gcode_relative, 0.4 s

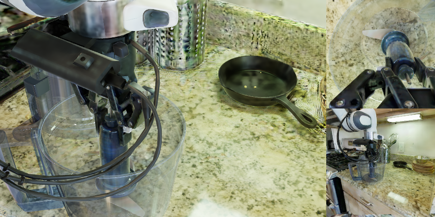R 442 -16 131, 0 -1 -100, 0 100 -1, 39. Camera 41 -391 573, 65 47 -59, 58 -81 0

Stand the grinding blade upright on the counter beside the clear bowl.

G91 G1 X0.3 Y0.4 Z35.5 A0.0 B0.0 C0.0 S0.4
